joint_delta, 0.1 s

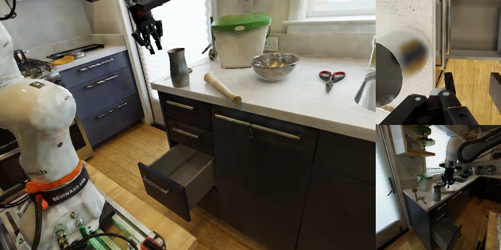R joints 15 -8 5 -124 -9 123 -65, 519 157 192, 17 -9 -98, -99 1 -17, 38. Camera -84 -563 374, 61 61 -51, 65 -75 -13

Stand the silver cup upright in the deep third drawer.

R496554486577541499450499
